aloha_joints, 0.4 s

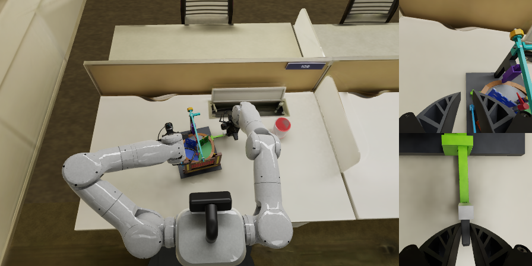R joints 8 -86 -84 -43 85 -14 51, 574 -167 27, 7 20 -98, 98 18 10, 10. L joints -37 -44 30 -127 -160 -6 73, 447 149 254, 63 12 -77, 21 -98 1, 26. Camera -106 45 1272, 48 -3 -87, -4 -100 1
[-0.653, -0.772, 0.519, -2.217, -2.786, -0.111, 1.275, 0.28, 0.135, -1.500, -1.467, -0.750, 1.480, -0.242, 0.891, 0.11]

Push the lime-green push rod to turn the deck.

[-0.653, -0.772, 0.519, -2.217, -2.786, -0.111, 1.275, 0.29, 0.113, -1.484, -1.456, -0.710, 1.491, -0.287, 0.926, 0.29]
